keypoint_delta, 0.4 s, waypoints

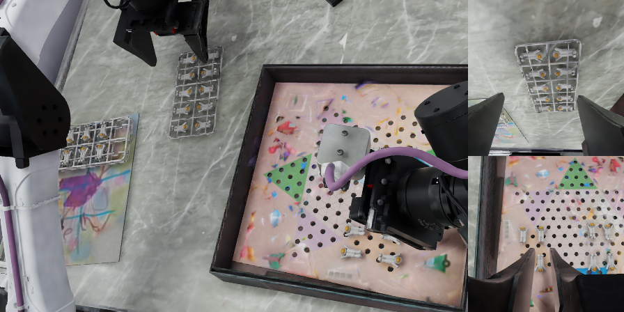R -110 643 251, -83 50 26, 28 -4 96, 19. L -373 660 556, 0 100 5, 98 1 -21, 87. Camera 718, -35 82 45, 92 39 0

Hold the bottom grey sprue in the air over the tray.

R500498501500498506497498497 L509525501505501508492501481
